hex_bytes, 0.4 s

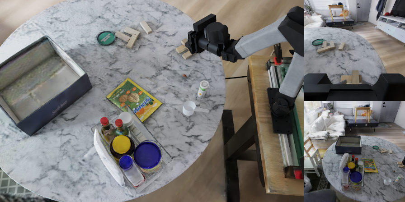R 165 849 722, -53 40 75, 81 0 58, 42. Camera 905, -1 89 46, 100 1 0

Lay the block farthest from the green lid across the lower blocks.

8C16DDA127BE7A281A6B6
